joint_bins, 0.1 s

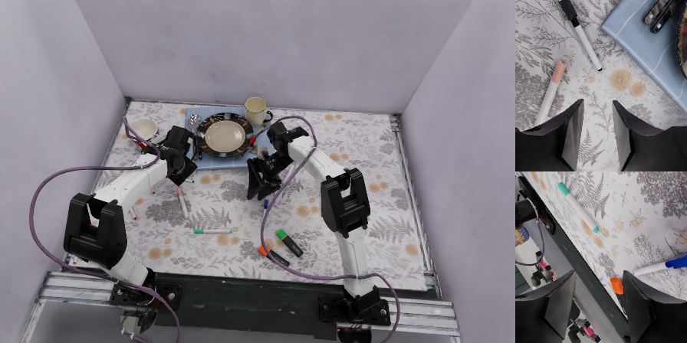R joints 29 130 109 -66 -47 2, 304 7 96, -31 65 -69, 36 -59 -72, 48. L joints -14 93 68 -41 -19 -64, 361 240 97, 45 23 -86, 76 -60 24, 30. Camera -132 -20 943, 53 2 -85, 7 -100 1

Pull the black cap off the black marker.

128 128 129 128 128 128 137 130 146 147 111 126 114 83
